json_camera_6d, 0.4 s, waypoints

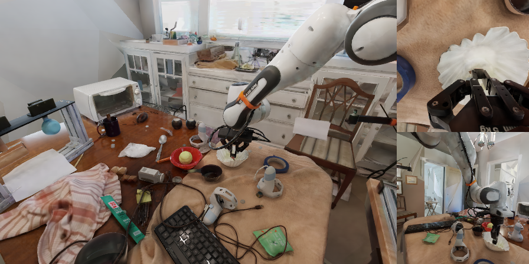R 167 107 915, 2 85 52, -95 -15 28, 17. Camera 616, 0 -85 -52
{"arm": {"position": [0.167, 0.107, 0.915], "rotation": [-0.319, 0.501, -0.805, -0.947, -0.147, 0.285], "gripper": 0.017}}

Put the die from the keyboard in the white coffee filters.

{"arm": {"position": [0.165, 0.115, 0.922], "rotation": [-0.332, 0.492, -0.804, -0.943, -0.167, 0.287], "gripper": 0.000}}
